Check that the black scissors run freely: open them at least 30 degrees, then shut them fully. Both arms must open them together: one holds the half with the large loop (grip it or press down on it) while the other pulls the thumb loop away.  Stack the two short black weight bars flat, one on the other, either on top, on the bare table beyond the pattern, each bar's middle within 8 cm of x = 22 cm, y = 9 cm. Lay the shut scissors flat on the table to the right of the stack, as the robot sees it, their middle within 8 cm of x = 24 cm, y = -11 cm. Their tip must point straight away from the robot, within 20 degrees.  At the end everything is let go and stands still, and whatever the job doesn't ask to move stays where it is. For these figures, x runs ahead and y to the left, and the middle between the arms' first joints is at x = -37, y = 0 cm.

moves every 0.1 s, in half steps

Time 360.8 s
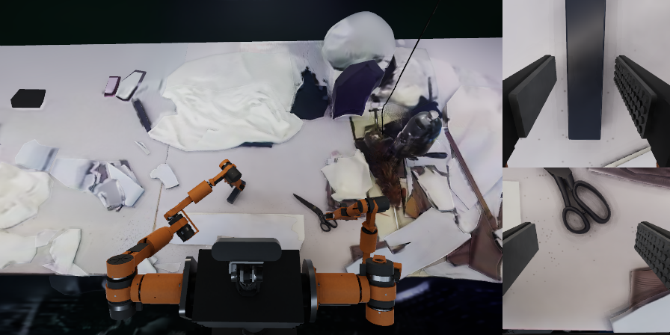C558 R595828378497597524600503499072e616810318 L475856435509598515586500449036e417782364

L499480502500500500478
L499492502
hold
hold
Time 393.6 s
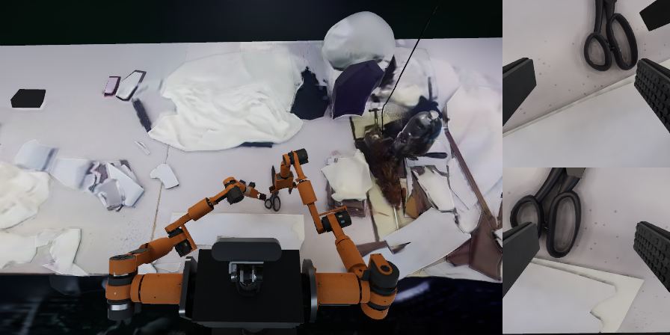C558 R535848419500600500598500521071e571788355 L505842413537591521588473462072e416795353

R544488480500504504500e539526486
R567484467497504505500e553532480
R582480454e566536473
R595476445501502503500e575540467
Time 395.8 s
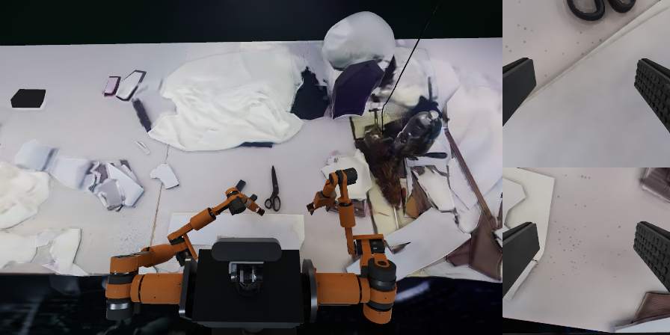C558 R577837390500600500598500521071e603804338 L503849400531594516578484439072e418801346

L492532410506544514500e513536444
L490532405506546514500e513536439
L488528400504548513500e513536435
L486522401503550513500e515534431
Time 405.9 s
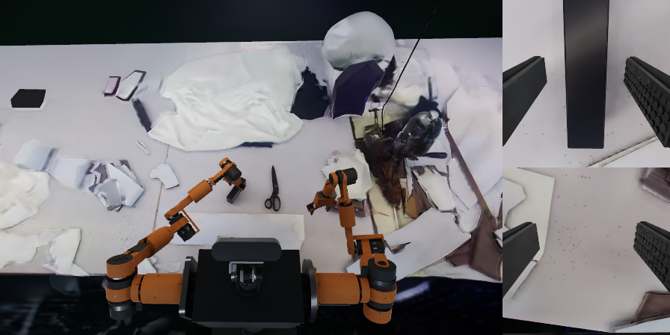C558 R577837390500600500598500521071e603804338 L475854435509598515586500448065e417782365

L499472502500498500513e482480518
L497480501
L500492500
hold
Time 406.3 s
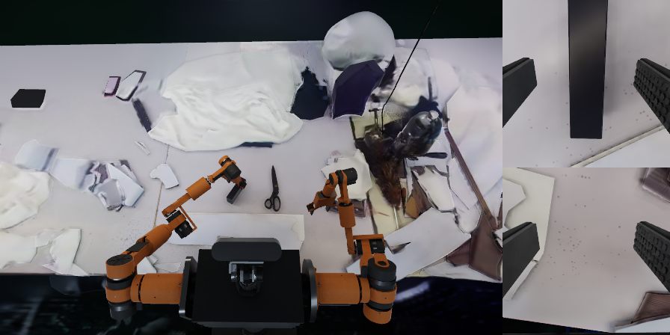C558 R577837390500600500598500521071e603804338 L475850435509598516586501449072e415779367

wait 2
L493468496e490494506
L480398485e471480517
L464352475e460470522
L464382475e467476517
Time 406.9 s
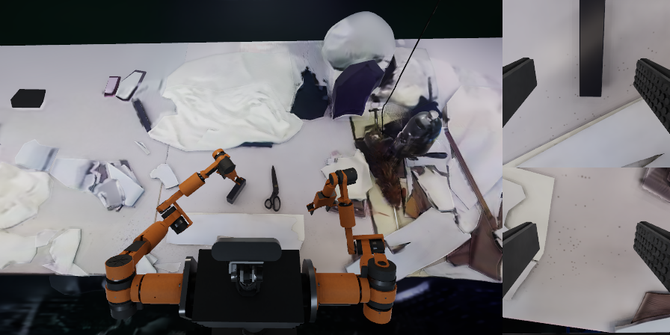C558 R577837390500600500598500521071e603804338 L470829431509598515586500449072e410775370

L481450488e485490508
L496492498
hold
hold
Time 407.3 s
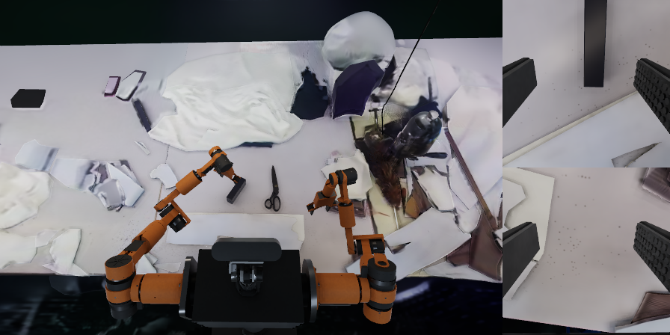C558 R577837390500600500598500521071e603804338 L468825430509598516586500449072e408774371

hold
hold
hold
hold
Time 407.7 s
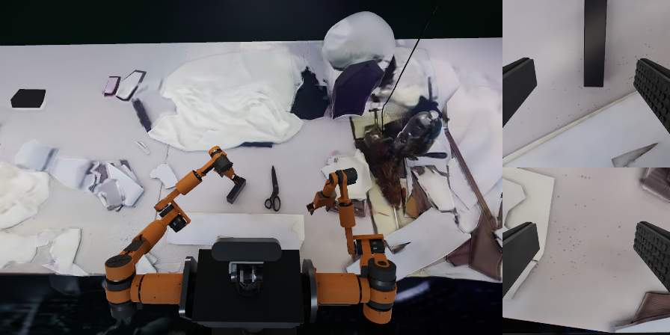C558 R577837390500600500598500521071e603804338 L468825430509598516586500449072e408774371

hold
hold
hold
hold
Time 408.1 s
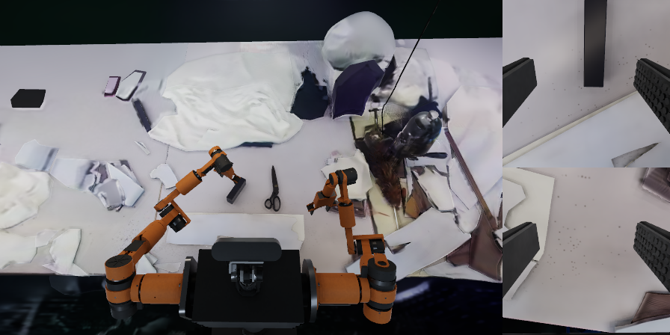C558 R577837390500600500598500521071e603804338 L468825430509598516586500449072e408774371

hold
hold
hold
hold
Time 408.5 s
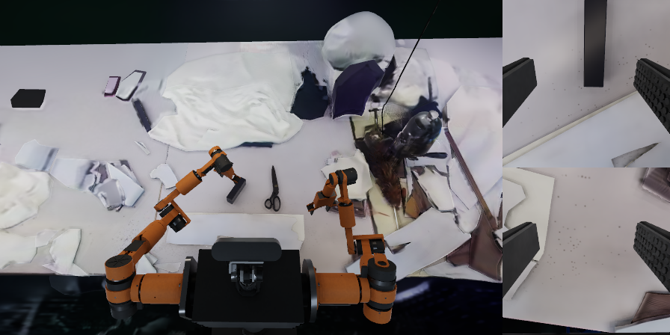C558 R577837390500600500598500521071e603804338 L468825430509598516586500449072e408774371

done
